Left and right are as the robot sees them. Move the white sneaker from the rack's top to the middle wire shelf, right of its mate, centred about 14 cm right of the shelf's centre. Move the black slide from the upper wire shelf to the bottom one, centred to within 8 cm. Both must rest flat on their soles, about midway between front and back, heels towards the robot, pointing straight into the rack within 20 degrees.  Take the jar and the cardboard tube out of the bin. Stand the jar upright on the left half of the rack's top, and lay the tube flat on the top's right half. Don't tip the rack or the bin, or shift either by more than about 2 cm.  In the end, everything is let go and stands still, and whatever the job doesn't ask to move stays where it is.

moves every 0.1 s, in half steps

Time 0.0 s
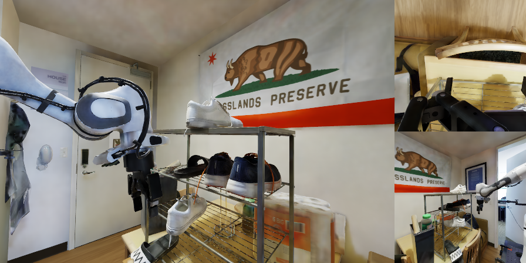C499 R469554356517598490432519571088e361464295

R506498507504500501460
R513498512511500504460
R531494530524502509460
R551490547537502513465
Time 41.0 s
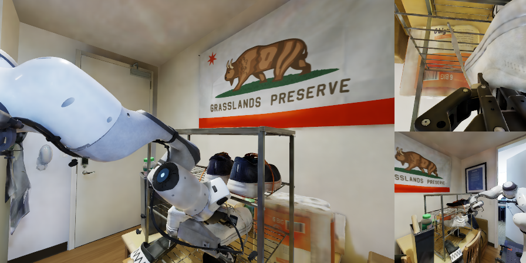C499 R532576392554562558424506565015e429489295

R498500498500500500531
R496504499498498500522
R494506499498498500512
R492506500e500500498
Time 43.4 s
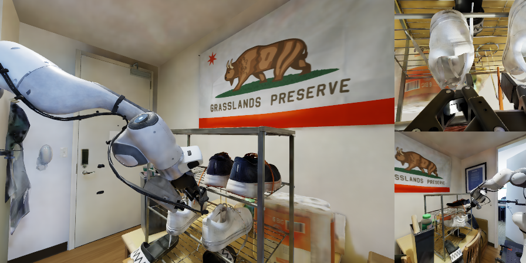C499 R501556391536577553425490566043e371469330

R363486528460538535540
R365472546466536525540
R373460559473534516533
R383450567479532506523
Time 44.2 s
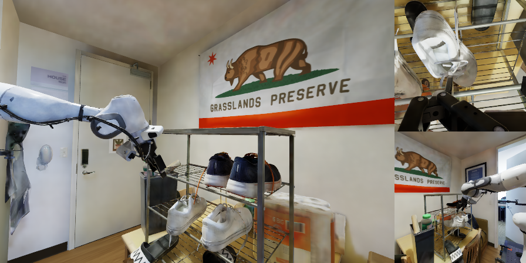C499 R460542424532588536436492576087e333486346

R408444586493524493500
R411450594497520486500e446546505
R415458601502516481500e449544502
R419470611509508474500
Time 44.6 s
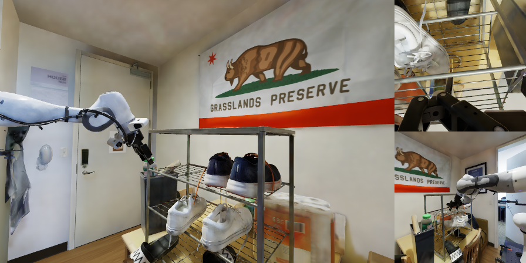C499 R442533443537585537436495577087e324493346

R427476619515504466500
R434484626524498456500
R436488634529492453500
R445494628531490453500e465562519
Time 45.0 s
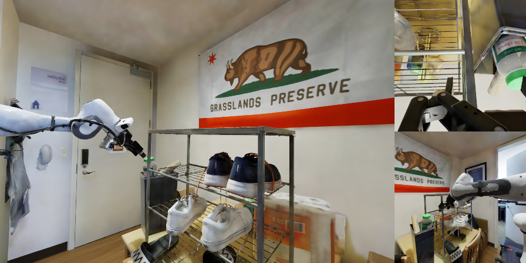C499 R426529465549571551429499570087e317500345

R453496620529490453500e477556527
R470496594524492460500
R485494575520494467500
R503492553516496476500
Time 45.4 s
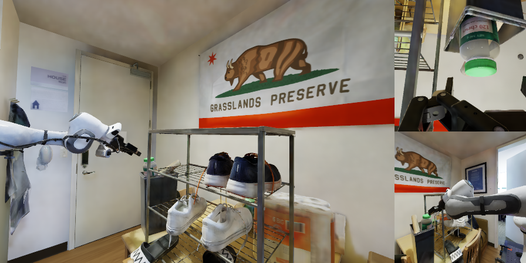C499 R415529480556554562424506564087e313507347

R516492540513498483500
R526494525508500488500
R528496517507502493500
R528498508505504495500
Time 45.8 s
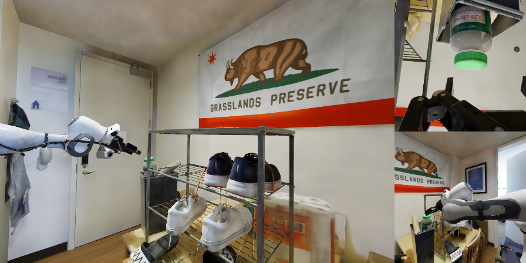C499 R414528485557549566422508562087e313509349

R527500505505504495500
R529504502504504497500
R529504500504506497500
R531506500504506497500
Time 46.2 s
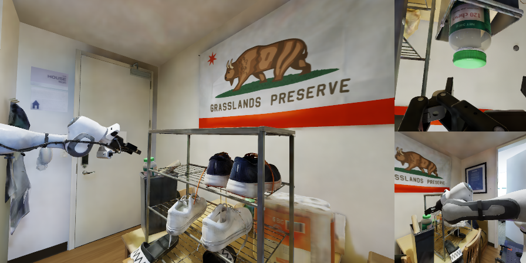C499 R414528485558548566422508562087e313509349

R529504500504506497500
R527506501
R518504500
R508500500
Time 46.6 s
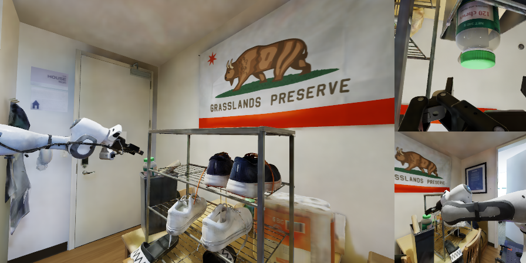C499 R418528485560547565423508564087e314509351

hold
R494498501
R494500499
R496500499
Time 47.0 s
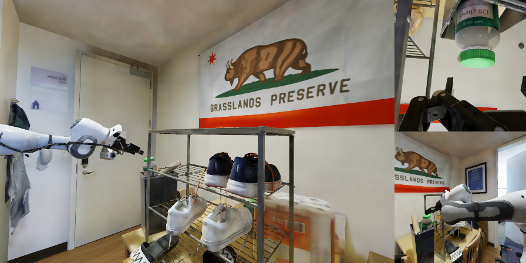C499 R418528485560546566423508564087e315509351

R497502496
R497502496
R497502496
R499502496
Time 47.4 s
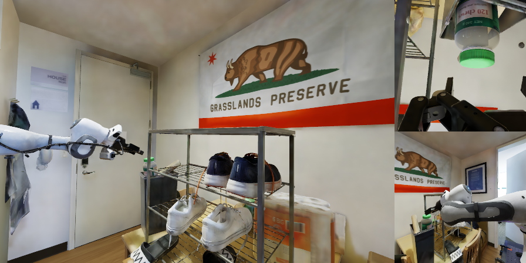C499 R418528485560546566424508564087e314510351

R499500496
R499500496
R501500496
R501500496
R501500496
R501500496
R501500496
R501500496
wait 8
R507508507496500503500
R515516513
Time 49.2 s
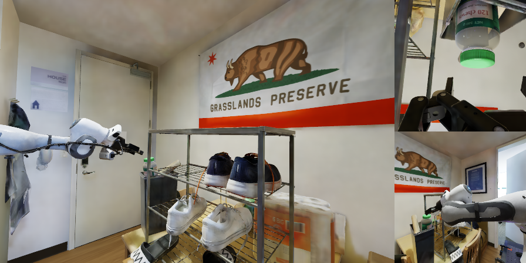C499 R418528485560546565424508564087e315510351

R533534530493500506500
R549550549493500507500
R556556564493498507500
R556552574495498507500
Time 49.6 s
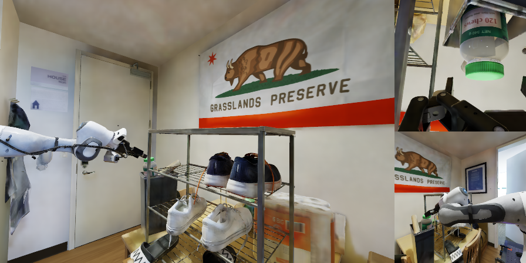C499 R424534488560550563425508565087e318511356

R545538568499496504500
R531528561
R518520549
R509514541
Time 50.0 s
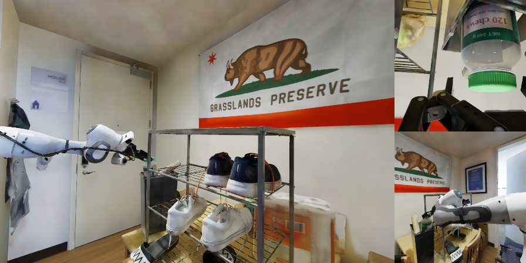C499 R429538493559551563424508565087e324512362

R505510534
R504510528
R503510524
R504510522
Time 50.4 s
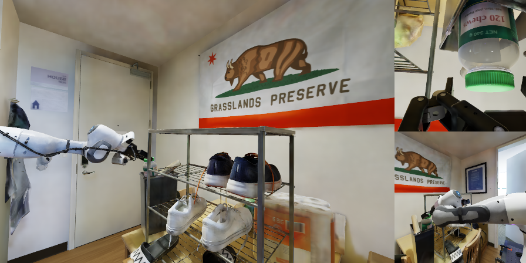C499 R429538495559551563424507565087e325512363

R504510520500498500460e517500513
R506510519500498500460
R506508517500498500460
R507504513502498500460
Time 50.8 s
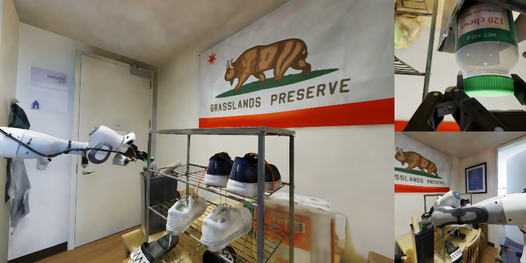C499 R429540497558551563424507564063e326512364

R504498507502498500460
R500500502500498500460
R496502499500498500460
R495502497498498502460
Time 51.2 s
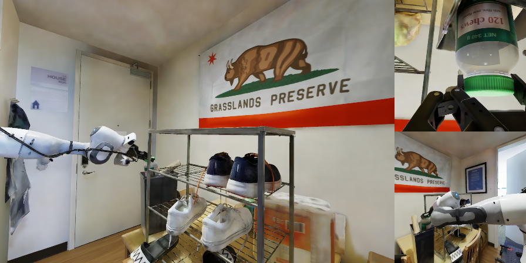C499 R430539498558550564424507564063e327512364

R495502497
R497502496
R497502496
R497502496
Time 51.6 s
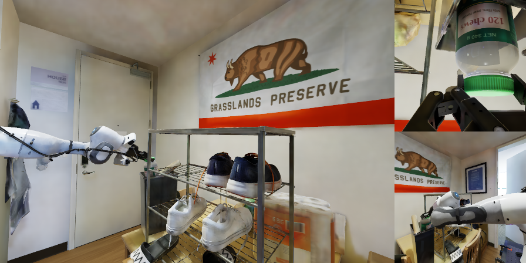C499 R430539498558550564423507564063e327512364

R499502496
R501502496
R503502495
R503500495
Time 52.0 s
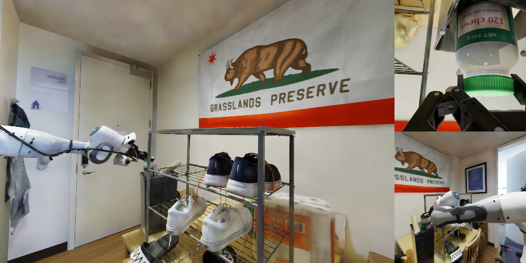C499 R429540498557551564423506563063e328511364

R503500495
R501500496
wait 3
R497492496
R497482496
R495462495
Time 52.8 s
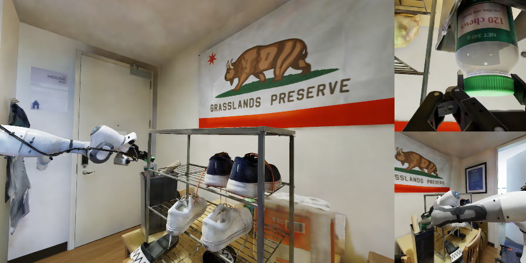C499 R430539497557552564423507563063e328510364

R491444496
R485416495
R480398494
R476388493
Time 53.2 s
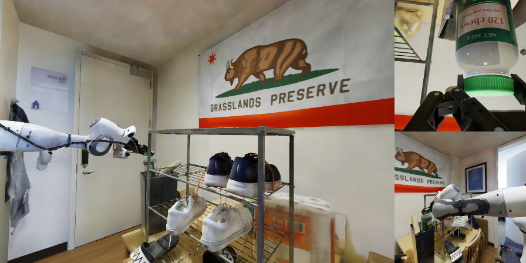C499 R429529496557552564422509562063e327508362

R469386490
R466402493504504501490
R462420496506504501490
R464440501506504501490e490486482
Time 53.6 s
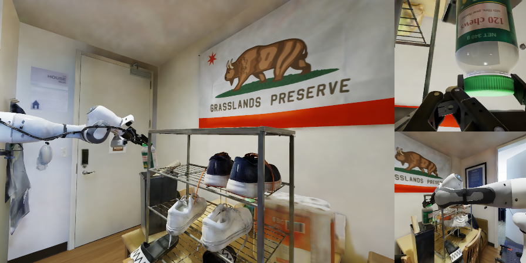C499 R427515493557552563423509563063e326504358

R466454505506504501490e493490485
R471466506505502503490
R475470507507502503490
R479474506507502503490
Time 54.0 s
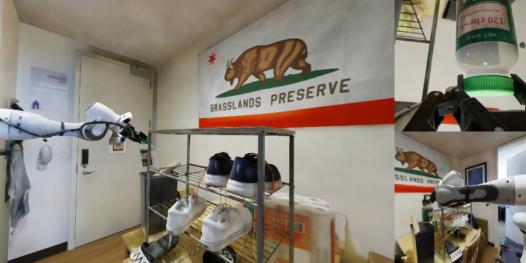C499 R425512492557552563423509563063e326502356

R479478508507502503490
R479480508504502501490
R479482508
R479482508504502501490
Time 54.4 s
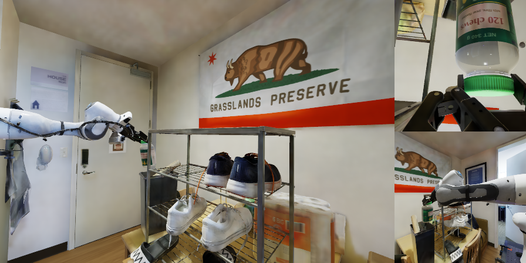C499 R425512492557552563423508563063e326502356

R482484510
R487488507
R495494505
hold
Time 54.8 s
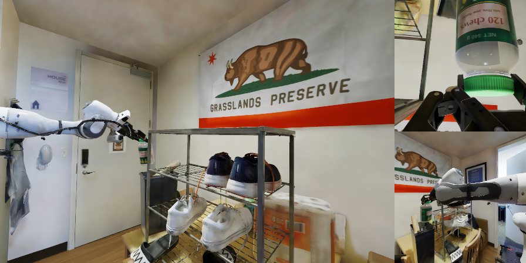C499 R422510493557552564423506563063e325502356

R504502501
R506502501
R506502501
R506502501
R506500501
R504500501
hold
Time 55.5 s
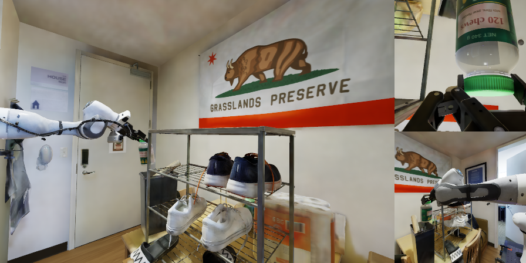C499 R423510493557551564423507564063e325502356

hold
hold
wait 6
R499492494
R498482488
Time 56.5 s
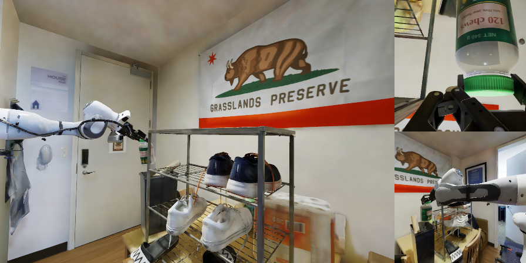C499 R423509493558551564423508564063e325502356

R492456473499500504490
R487434458497498505490
R478404435495496507490
R471384420494496511490
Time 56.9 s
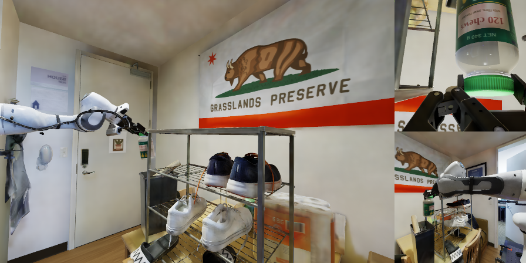C499 R423498488559551562425508565063e324500353

R467372409493494514490
R466368405493492516490e514412411
R468368406493490518490e525410413
R469370410494490520490
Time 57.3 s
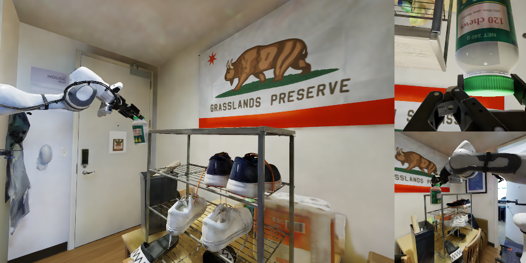C499 R419475473558555560425508565063e323492344

R472370414492488520490
R477368417493490518490
R498382429493490516490
R518396439495490515490
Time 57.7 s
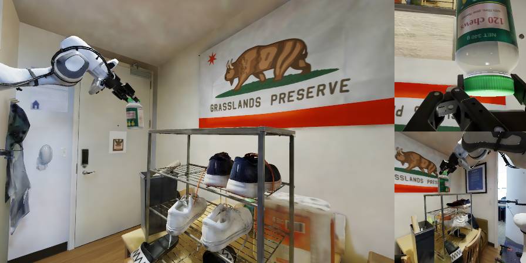C499 R418455458555560559424506565063e328484337

R557426458495488513490
R590448471496488511490
R628474488496488509490
R649494502497488505490
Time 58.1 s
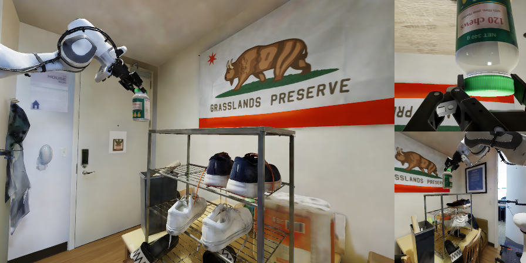C499 R433447451553563558425503566063e339478336

R660508514497486505490
R661508520498486502490e638462504
R658502523502484500490
R652496524504484499490
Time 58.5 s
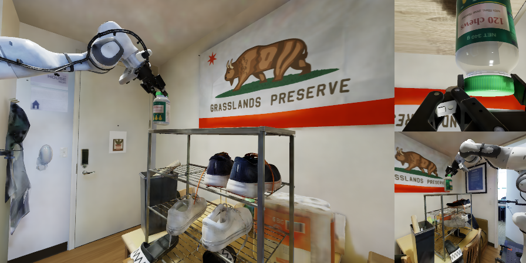C499 R460451450552566555425504566063e356474340

R627494523506484499490
R606492521505484497490
R566502521505486497490
R532514528505486497490
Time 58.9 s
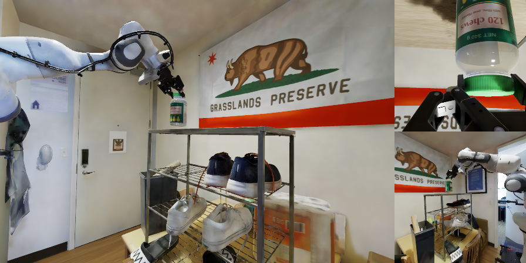C499 R479452448551565556425503566063e371473342

R505524532504486497490
R489530535504486497490
R486532533504486499490
R488534529504488499490
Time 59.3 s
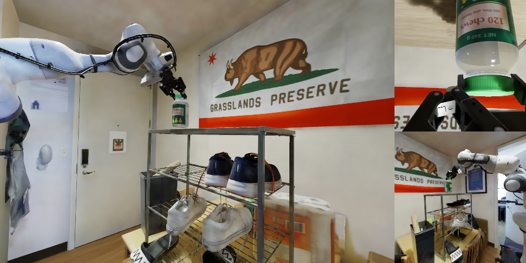C499 R481454449551565556424503565063e372473342

R487530525504488499490
R487524525504488499490
R486520521504488499490
R486518519504488499490
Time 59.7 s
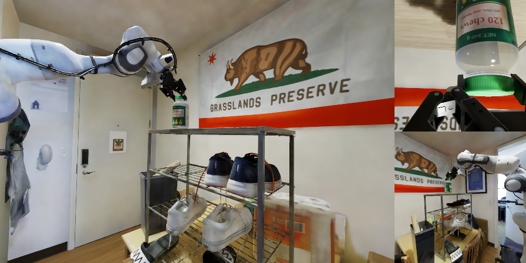C499 R481455450551565557424503565063e371473342

R486516519502488500490
R486516519502488500490
R487514517502490500490
R492510512502492502490
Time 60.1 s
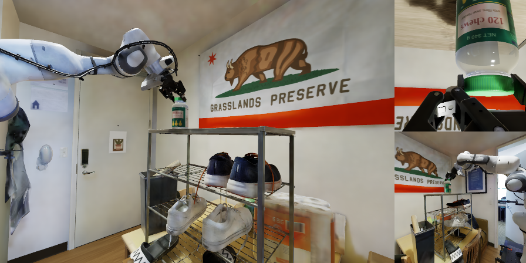C499 R480457452549564559422503562063e370473342

R495506505
hold
hold
hold
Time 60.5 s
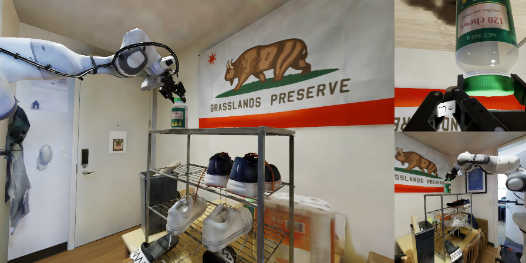C499 R479457452548564560421502561063e370473341

hold
R499498504500500500523
R500498502500502498523
R500498502500502498523
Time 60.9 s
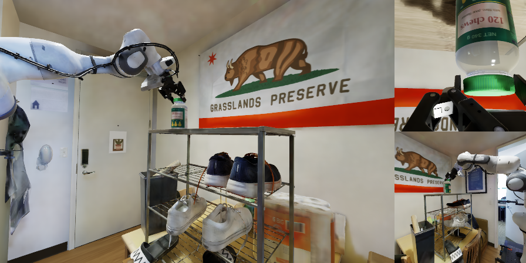C499 R479457452547564561420502560074e370473341

R502498500500502498517
R502498500500502498507
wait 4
R496494491
R490486484
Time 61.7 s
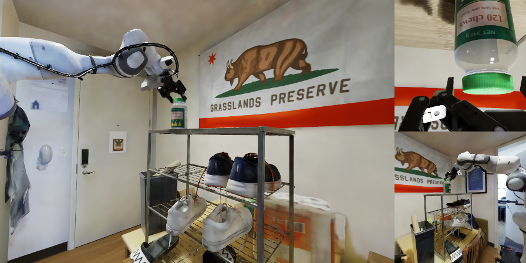C499 R479457453548563561420502560086e370472340

R476468464
R464454446
R445452442499502504484
R429458445500504508484
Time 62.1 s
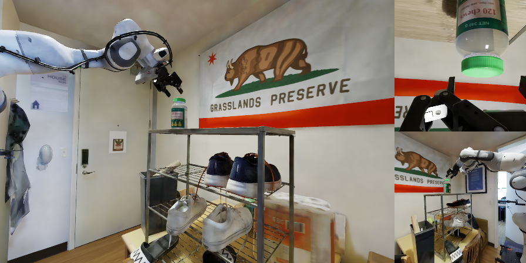C499 R473448447550561561421505561078e366471337

R415484473502508512486
R404510501504512511500
R389538535506518511500
R375556557508522511500
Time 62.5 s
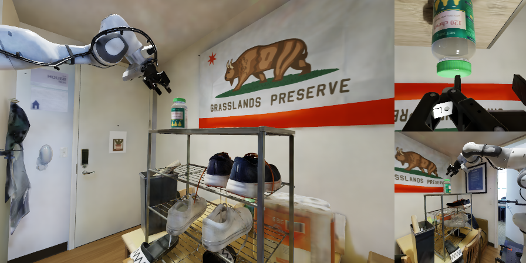C499 R458449449547562562421498562070e357471334

R366562573512528508500
R365560577514530507500
R369558576515532505500e394558538
R373556575515532505500
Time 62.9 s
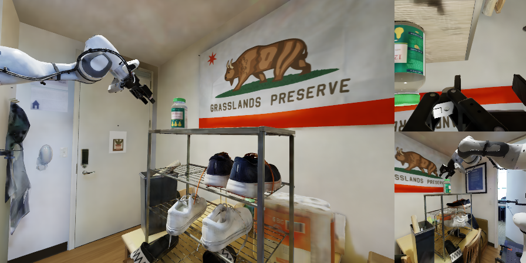C499 R436458463551562560428492569070e342477339

R382562582518530507500
R390572588518528509500
R422592596518524507500
R447608601516522507500
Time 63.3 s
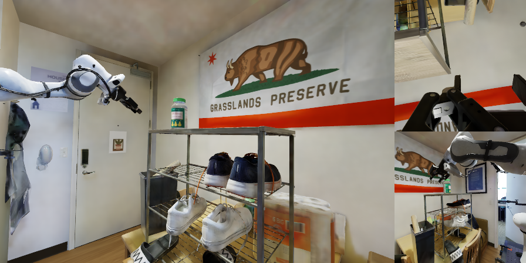C499 R416471477555560559436484575070e332486344

R496624599513520503500
R534634597511518502500
R570636590509514502500e526552578
R589636584506510501500e542546577
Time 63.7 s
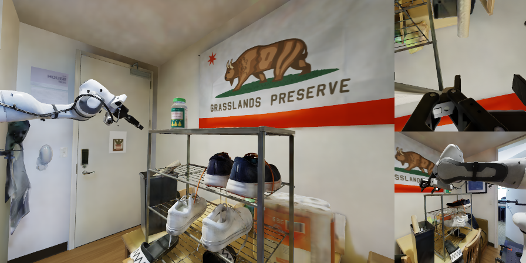C499 R418492491558558557441482579070e331495354

R594634581507506503500
R592630579505504503500
R586628582505504503500
R583626587
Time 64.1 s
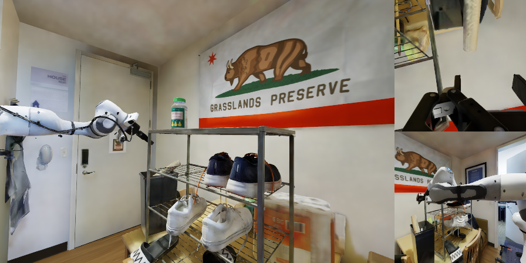C499 R431514502558559556442481580070e338502364

R579618586
R577614584
R564592573e578558560
R554572562e571550547
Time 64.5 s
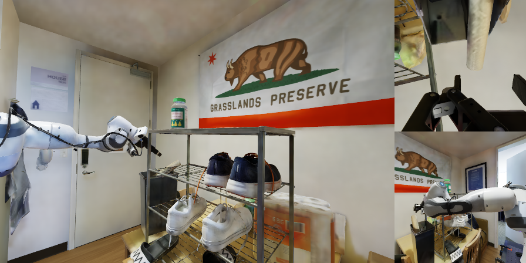C499 R441532511559558556442482580070e346511373

R538546547
R530528537
R522516526
R517512521
